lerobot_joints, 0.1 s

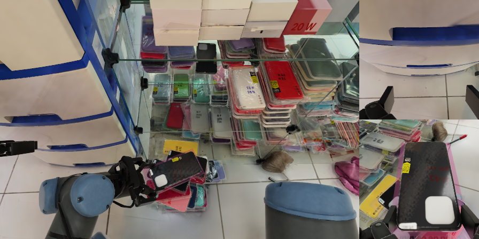R joints -12 -111 -82 -121 65 155, 329 51 242, 29 -70 -65, -92 -39 1, 80. L joints -44 -53 -111 -85 71 39, 368 393 426, 47 0 -88, 3 -100 2, 88. Camera 162 -19 916, 50 -1 -87, -1 -100 0
{"right_j1.pos": -11.6, "right_j2.pos": -111.0, "right_j3.pos": -82.2, "right_j4.pos": -121.1, "right_j5.pos": 64.6, "right_j6.pos": 155.1, "right_grip.pos": 91, "left_j1.pos": -44.4, "left_j2.pos": -53.3, "left_j3.pos": -110.9, "left_j4.pos": -85.4, "left_j5.pos": 70.8, "left_j6.pos": 39.5, "left_grip.pos": 100}

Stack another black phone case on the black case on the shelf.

{"right_j1.pos": -9.4, "right_j2.pos": -104.6, "right_j3.pos": -81.0, "right_j4.pos": -127.4, "right_j5.pos": 62.4, "right_j6.pos": 152.4, "right_grip.pos": 79, "left_j1.pos": -44.4, "left_j2.pos": -53.3, "left_j3.pos": -110.9, "left_j4.pos": -85.4, "left_j5.pos": 70.8, "left_j6.pos": 39.5, "left_grip.pos": 100}
